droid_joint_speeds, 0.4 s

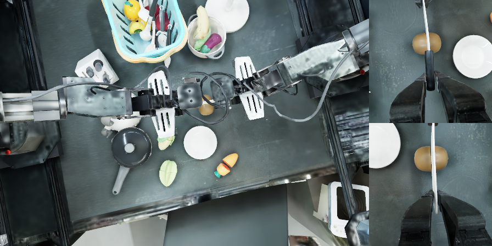R joints 9 -6 43 -8 29 17, -41 -121 83, 0 40 -92, 100 -2 0, 2. L joints -5 8 24 3 25 -5, -37 3 104, -3 -53 -85, -100 5 0, 11. Camera -118 20 727, 5 -2 -100, -22 -97 0

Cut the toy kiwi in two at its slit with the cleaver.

[0.00, 0.02, 0.01, -0.01, -0.04, 0.01, 1.00, 0.00, 0.02, 0.00, 0.00, -0.02, 0.00, 1.00]
